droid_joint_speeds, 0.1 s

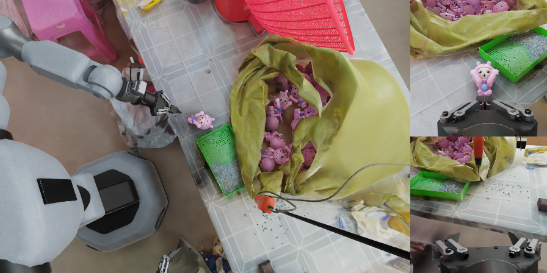R joints -117 72 71 135 24 -32 -38, 298 -330 101, 79 23 -58, 27 -96 -1, 90. L joints 51 -26 2 -124 -66 42 -15, 459 153 84, 59 -40 -70, -57 -82 0, 0. Camera 441 -126 1054, 7 16 -98, 92 -39 0

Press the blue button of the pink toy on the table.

[0.00, 0.00, 0.00, 0.00, 0.00, 0.00, 0.00, 0.00, -0.42, 0.09, 0.40, 0.07, -0.19, -0.03, -0.03, 1.00]
